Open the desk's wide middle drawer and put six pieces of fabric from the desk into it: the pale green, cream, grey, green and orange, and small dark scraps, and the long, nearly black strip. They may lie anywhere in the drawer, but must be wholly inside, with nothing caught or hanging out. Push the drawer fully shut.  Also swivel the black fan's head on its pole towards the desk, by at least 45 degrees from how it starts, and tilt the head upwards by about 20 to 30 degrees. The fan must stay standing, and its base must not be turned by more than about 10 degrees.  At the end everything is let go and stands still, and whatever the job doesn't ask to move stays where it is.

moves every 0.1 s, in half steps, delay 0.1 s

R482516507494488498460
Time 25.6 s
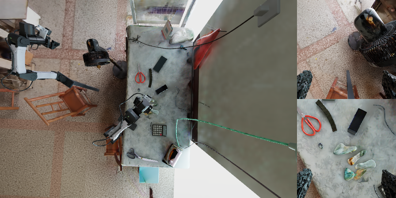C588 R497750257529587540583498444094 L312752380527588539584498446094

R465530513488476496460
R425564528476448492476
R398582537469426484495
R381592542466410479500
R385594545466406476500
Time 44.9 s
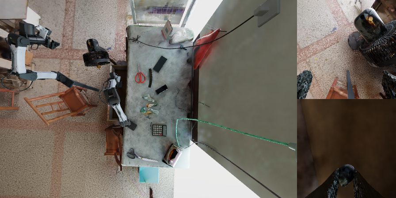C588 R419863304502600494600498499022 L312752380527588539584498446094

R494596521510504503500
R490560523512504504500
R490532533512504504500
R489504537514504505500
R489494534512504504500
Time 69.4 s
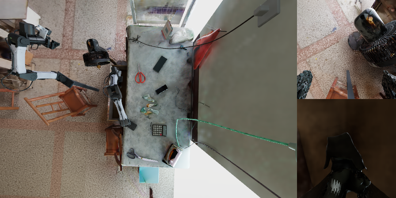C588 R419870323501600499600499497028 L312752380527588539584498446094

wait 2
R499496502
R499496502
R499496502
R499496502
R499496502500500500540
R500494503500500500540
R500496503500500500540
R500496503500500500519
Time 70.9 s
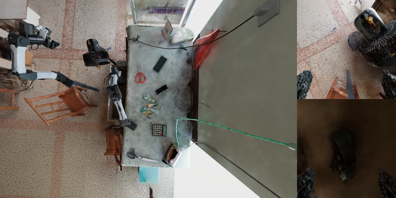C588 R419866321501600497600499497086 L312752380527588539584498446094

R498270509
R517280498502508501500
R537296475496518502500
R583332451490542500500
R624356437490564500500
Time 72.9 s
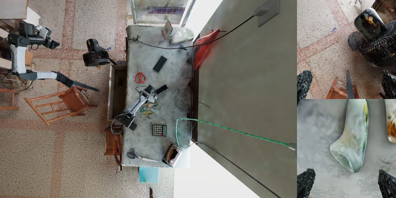C588 R498816271503600503461505408086 L312752380527588539584498446094

R520490507513516493500
R514488508511508496500
R509488505508506496500
R509490502507504498500
R507490500507504498500
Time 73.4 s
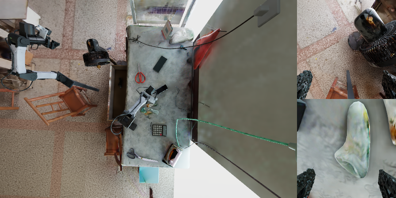C588 R501817271506600507454509412086 L312752380527588539584498446094

R504490501506502499500
R502494501
R498498503
hold
hold
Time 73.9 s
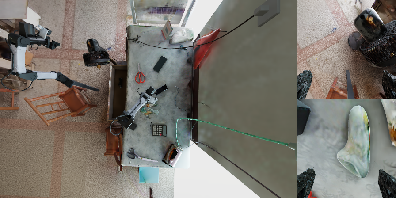C588 R501815271508599509453512413086 L312752380527588539584498446094

hold
hold
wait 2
R500506497
R498512496496500502500
R496528492491500505500
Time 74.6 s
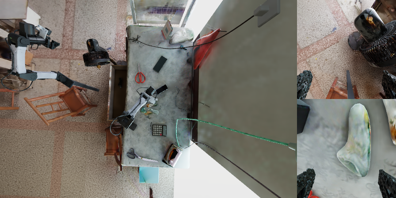C588 R501815271507599510453512413086 L312752380527588539584498446094

R493542490488500509500
R493556490484500511500
R493566490482500514500
R495558491483500512500
R498544493485500509500
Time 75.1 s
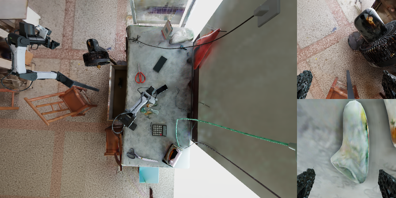C588 R500821270503600505452505412086 L312752380527588539584498446094

R500530497491500505500
R501526498494500505500
R502526501495500504500
R502528501495500504500
R501528498495500504500
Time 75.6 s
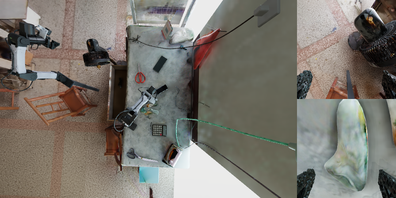C588 R500824270501600502452502412086 L312752380527588539584498446094

R500524497495500504500
R498522496495500504500
R496522495492500504500
R496522492492500504500
R496522492492500504500
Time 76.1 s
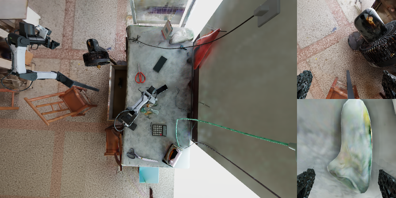C588 R501825271501600503452503412086 L312752380527588539584498446094

R496518495494500505500
R498510496
R500504497
R500506497
R500504497497500500495
R500504497497500500495
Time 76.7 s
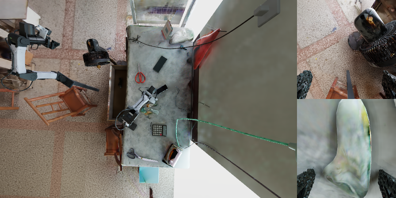C588 R500827270500600501452501412085 L312752380527588539584498446094

R500504497497500500490
R500504500497500500490
R500504500497500500490
R500504500499500502490
R500504497500500500490
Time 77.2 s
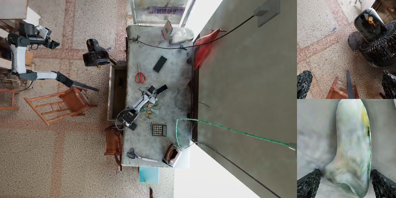C588 R500827270500600500452500412069 L312752380527588539584498446094

R500504497498500499490
R498504496497500500490
R498504496499500502490
R498504496499500502490
R498504496497500500495
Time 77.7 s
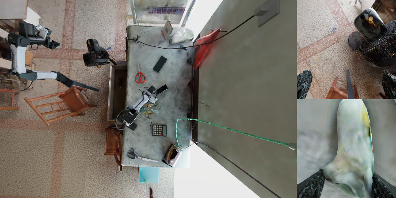C588 R500827270500600500452500412059 L312752380527588539584498446094

R498488496498500499495
R498470496499500502495
R498428496497500500505
R498388496
R482354507501486498500
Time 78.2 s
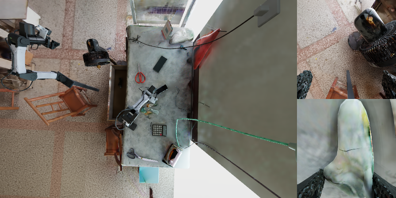C588 R500824271499600499452499412059 L312752380527588539584498446094

R458338508501472498500
R409360523500438500500
R364390539498406499500
R334432541494384501500
R334452539496378499500
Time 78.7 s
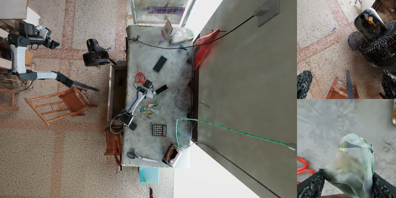C588 R489805280499600500481500402059 L312752380527588539584498446094

R343458533501376498500
R346460533504376498500
R344466526506374499500
R340470521506374499500
R339482510504374498500
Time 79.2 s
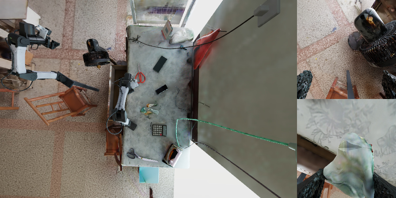C588 R454802289499600498557499418059 L312752380527588539584498446094

R336492503503374500500
R351530496501384498500
R364560496503392500500
R408606502507422500500
R444642504507448500500
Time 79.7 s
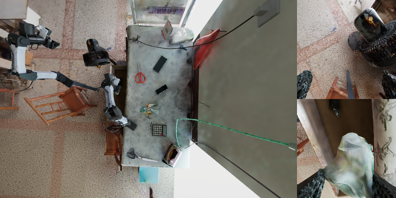C588 R422809288500600496598499479059 L312752380527588539584498446094

R474664510509470502500
R485666526514484505500
R484658533518488506500
R481650538520492507500
R479638540520492507500
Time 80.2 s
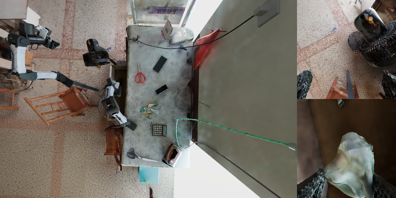C588 R420845284503599490600496493059 L312752380527588539584498446094

R482632537520494507500
R483612532518494506500
R482594529517494508500
R484562528515494507500
R482536529514494505500
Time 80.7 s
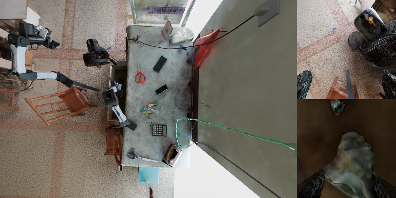C588 R420872285502600493600497494059 L312752380527588539584498446094

R482512527512494507500
R485504519509494505500
R488500509503494502500
R490496507503494502500
R488494509503494502500
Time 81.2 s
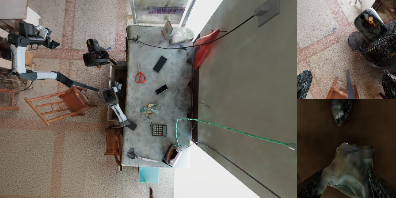C588 R419876287501600497600499494059 L312752380527588539584498446094

R490492510503494502500
R490492510503496502500
R490492510
R490492510
R490492510
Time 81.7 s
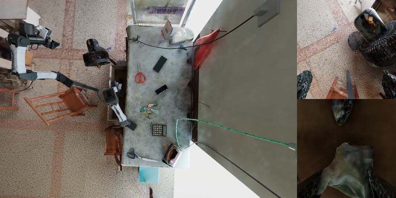C588 R419876287501600497600499495059 L312752380527588539584498446094

R491494508
R495494506
R498494503
R499496504
R499496504
R499496504
R500496503
R499496504
R500496503
R500496503
R499496504
R500496503
R500496503
R500496503
R499496502
R499496502502500501514
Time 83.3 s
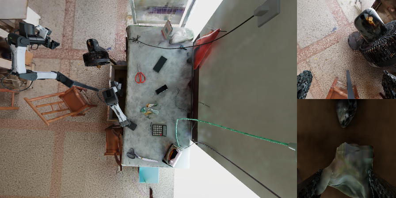C588 R418876288501600498600499496059 L312752380527588539584498446094

R499496502502500501514
R500498500500500500509
R501502496
R502480494
R502454494
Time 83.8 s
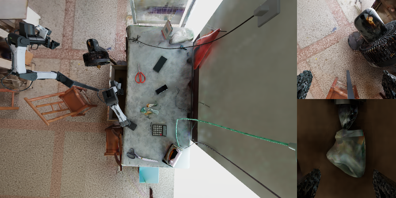C588 R417875289500600500600500496072 L312752380527588539584498446094

R503398492
R507356485
R510330477491500495500
R513328467486500495500
R523334457482502494500
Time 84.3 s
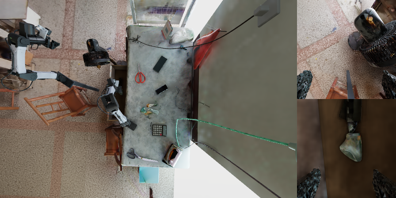C588 R415849293497600507600503496072 L312752380527588539584498446094

R532336459480506493500
R569348460480520493500
R609364463479538494500
R657404460479556494500
R677436460478568496500
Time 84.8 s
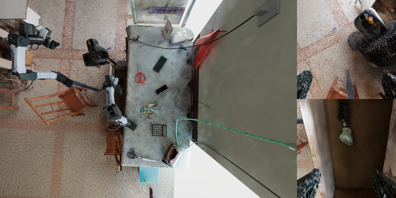C588 R425816293497600508599504486072 L312752380527588539584498446094

R681460452480574497500
R676470451483578499500
R670472444487580500500
R666474436492580501500
R659480421492582501500
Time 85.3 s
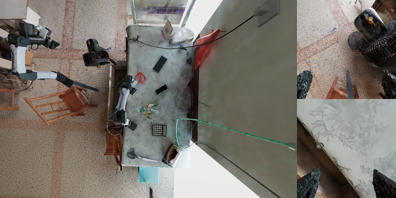C588 R463807287499600503579502438072 L312752380527588539584498446094

R652488408492582501500
R641502392493582502500
R630514380493582502500
R616526369497582500500
R610532373501580496500
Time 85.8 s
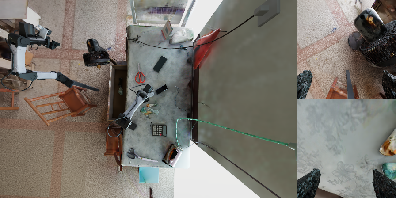C588 R495805268501600503533503406072 L312752380527588539584498446094

R600540373505578491500
R599544374507578488500
R587544388508570486500
R580538403508562486500
R560528435507544488500
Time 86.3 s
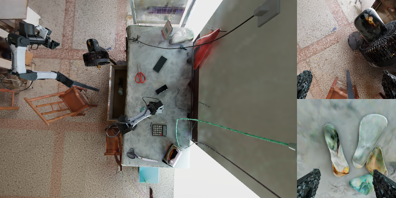C588 R514812241506600504482505402072 L312752380527588539584498446094

R546520457506532489500
R526514480503518492500
R513512490501510496500
R506510495501506498500
R505510494500506500500
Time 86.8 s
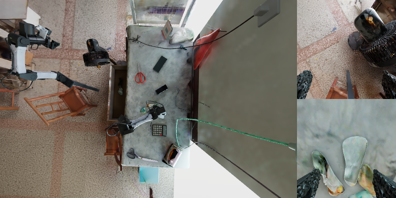C588 R520814234512599506468510406072 L312752380527588539584498446094

R502510494499506502500
R500510493499506502500
R500510493
R499508494
R501506496
